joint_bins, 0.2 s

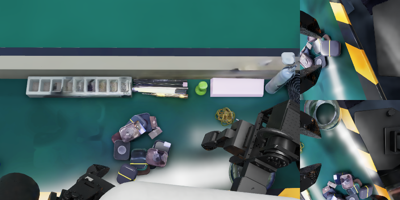R joints -36 -41 54 -118 30 -25 94, 295 -66 119, -7 20 -98, 9 98 19, 56. L joints 42 35 -10 -153 -106 -55 -64, 172 136 67, 41 -12 -91, 11 99 -8, 59. Camera 141 47 864, 28 10 -95, 34 -94 0

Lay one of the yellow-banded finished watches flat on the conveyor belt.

128 128 128 128 128 128 128 155 116 122 117 146 114 129 138 160
